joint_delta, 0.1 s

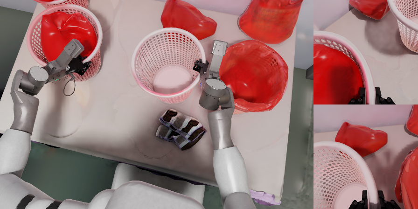R joints 25 2 -24 -75 36 43 -29, 611 -74 312, 73 14 -67, 4 -98 -17, 17. L joints -7 44 5 -81 -7 23 -44, 525 376 304, 64 -36 -68, -60 -78 -16, 17. Camera 109 5 1355, 27 6 -96, 21 -98 0

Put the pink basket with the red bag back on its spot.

R500500500500500500500483 L503529475442485547483483
